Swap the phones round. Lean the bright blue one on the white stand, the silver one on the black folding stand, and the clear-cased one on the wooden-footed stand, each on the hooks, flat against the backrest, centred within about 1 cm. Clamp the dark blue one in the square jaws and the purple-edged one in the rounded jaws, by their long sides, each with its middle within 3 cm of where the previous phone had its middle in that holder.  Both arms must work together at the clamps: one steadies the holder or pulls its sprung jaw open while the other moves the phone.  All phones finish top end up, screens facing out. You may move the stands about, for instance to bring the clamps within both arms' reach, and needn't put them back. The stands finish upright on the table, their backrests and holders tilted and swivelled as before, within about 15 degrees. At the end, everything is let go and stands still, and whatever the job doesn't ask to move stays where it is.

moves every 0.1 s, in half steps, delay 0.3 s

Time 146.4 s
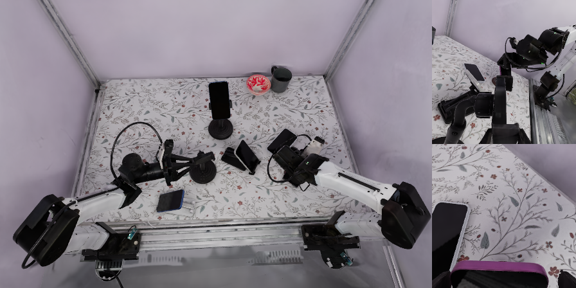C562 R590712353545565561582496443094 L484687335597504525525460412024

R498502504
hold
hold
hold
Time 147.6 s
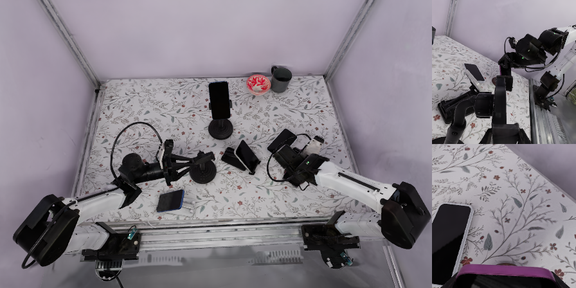C562 R589712354544565562582498443071 L484687335597504525525460412024

R498488498504498496490
R498472498511498493490
R500456500515500489490
R496436500519498487490
R490416503523498488490
R465404508525490492490
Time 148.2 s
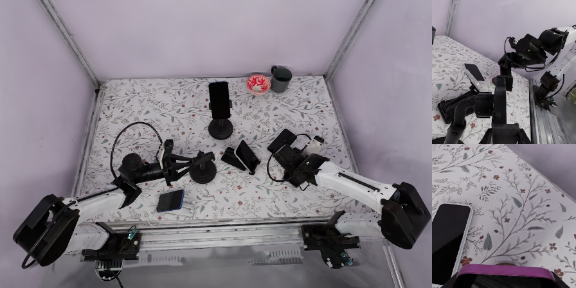C562 R589712354544565562582498443071 L484687335597504525525460412024

R443398508524482496490
R425410507522474500490
R417422504520470499490
R421432504518470499490
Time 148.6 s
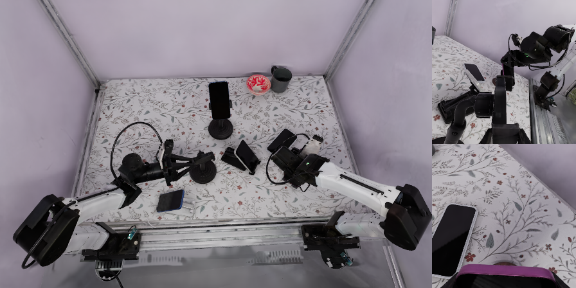C562 R586706353543562565585496448071 L484687335597504525525460412024

R418434502518468499490
R412434502518468501490
R404432501518466505490
R398432501518466507490
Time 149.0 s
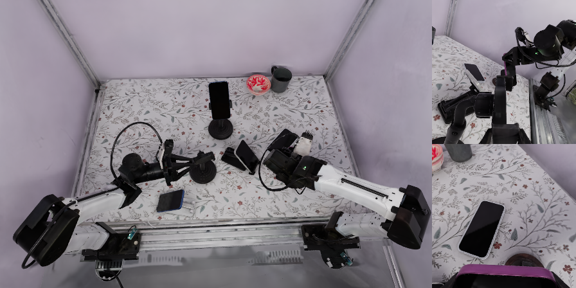C562 R574699352531561573592499462071 L484687335597504525525460412024

R394436500517466509490
R392440498515464509490
R416452500513474509490
R414450498513474511490
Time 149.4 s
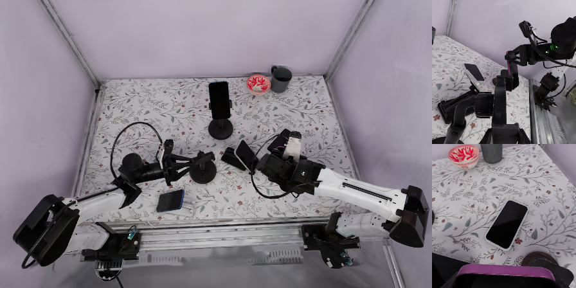C562 R562693350517559579598500478071 L484687335597504525525460412024

R408448495513472511490
R390442490511466513490
R381438484511462515490
R381438482513462515490
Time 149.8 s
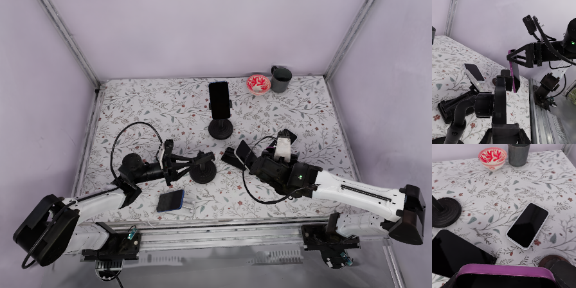C562 R552690348506558581600501493071 L484687335597504525525460412024

R383438480513462515490
R383438476513462517490
R382436474513462519490
R380432471513460521490
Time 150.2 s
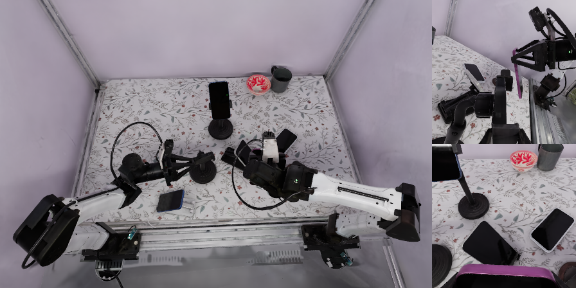C562 R538686345490557582599502511071 L484687335597504525525460412024

R378430469513460521490
R378428467512462523490
R378426465512462523490
R404434473510472523490
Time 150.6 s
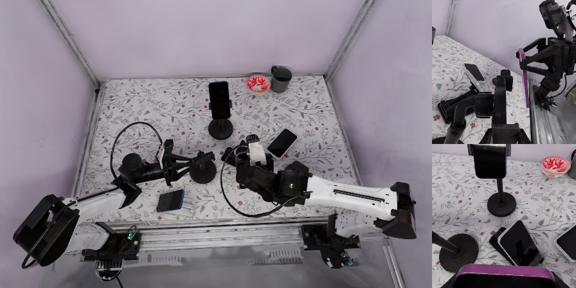C562 R525682340474556579596503529071 L484687335597504525525460412024

R404434475510470523490
R400432475510470525490
R392428472512466527490
R402430473510472527490
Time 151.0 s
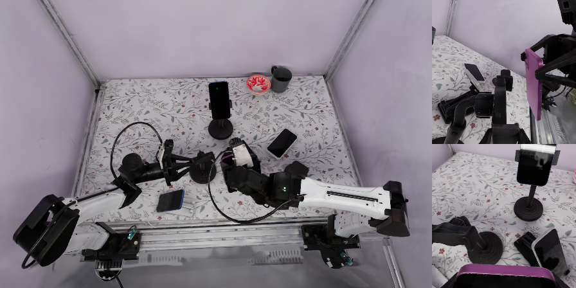C562 R512679336460554574589505544071 L484687335597504525525460412024

R411430476512474527490
R419430478510478527490
R423430481512480527490
R429432481510482527490
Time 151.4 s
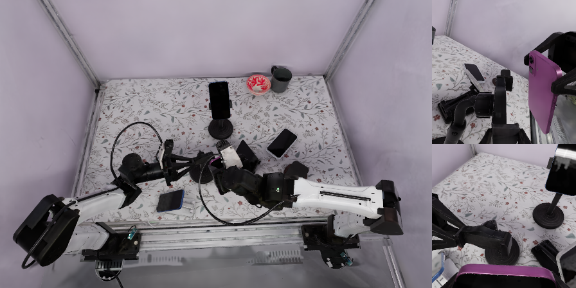C562 R503678333451553569583506555071 L484687335597504525525460412024

R435432483510484527490
R441432486508486527490
R449432488508490527490
R451434488508490525490
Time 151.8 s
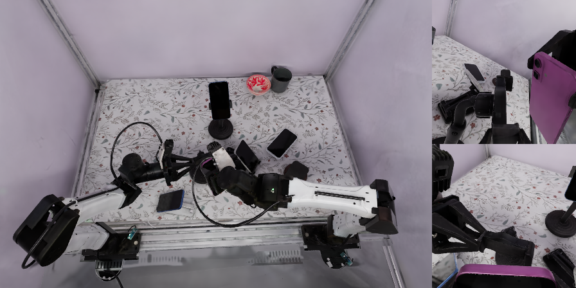C562 R497676331444551566578506562071 L484687335597504525525460412024

R453434489508490525490
R449434486508490525490
R449434486508490527490
R455434487506492527490
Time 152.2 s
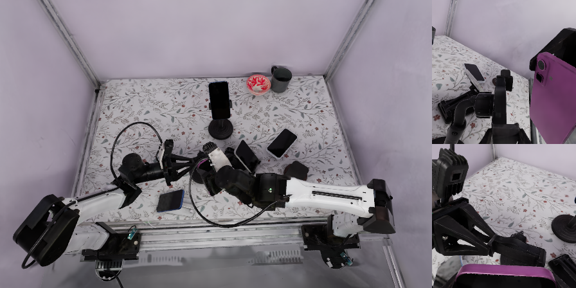C562 R493675330441550563575506566071 L484687335597504525525460412024

R461436489506494527490
R465436489506496527490
R467436492506496525490
R467436492506496525490
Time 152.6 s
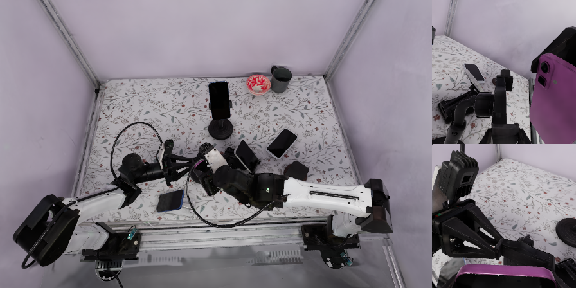C562 R491675330439549562573505568071 L484687335597504525525460412024

R467438492506496525490
R470442492504498524490
R478458496505498518490
R488476501503500512490
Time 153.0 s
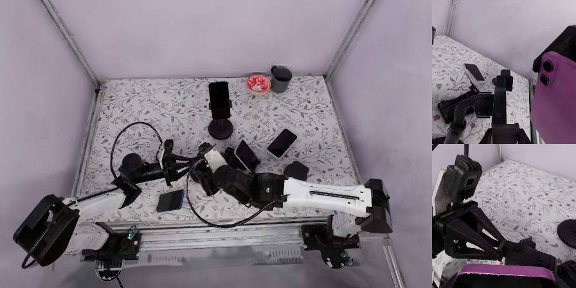C562 R490673329437548561572506569071 L484687335597504525525460412024

R494488504502502506490
R498496504
hold
R504502502
